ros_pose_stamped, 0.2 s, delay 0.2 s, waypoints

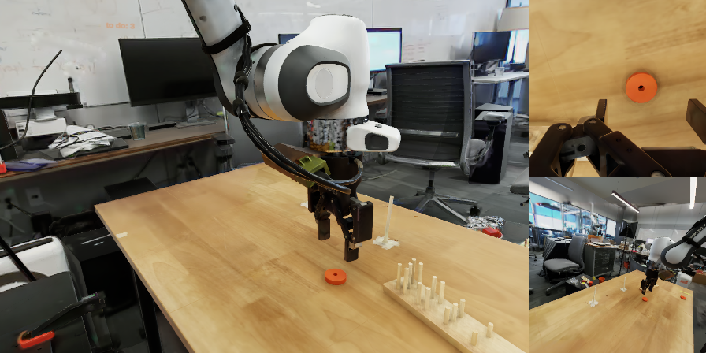R 573 21 63, -1 0 -100, 17 99 0, 72. Camera 210 -357 357, 50 81 -31, 84 -54 -7
pose: {position: {x: 0.5734, y: 0.0212, z: 0.0628}, orientation: {x: -0.084, y: -0.996, z: -0.002, w: 0.004}}
gripper: {position: 0.0717}

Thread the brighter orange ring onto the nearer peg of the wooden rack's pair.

pose: {position: {x: 0.5741, y: 0.0231, z: 0.0311}, orientation: {x: -0.085, y: -0.996, z: 0.001, w: -0.002}}
gripper: {position: 0.0565}
